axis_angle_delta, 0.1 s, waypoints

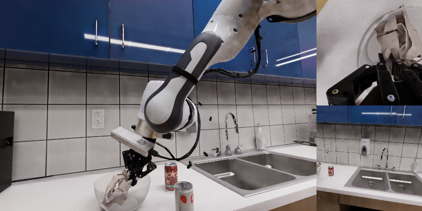R 580 336 101, 26 22 -94, 71 61 35, 11. Camera 46 446 310, 93 -36 8, -36 -93 -3

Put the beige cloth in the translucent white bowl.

position: 0.1 0.0 0.1; rotation: 0.93 -0.33 -0.14 0.7; gripper: 3.6
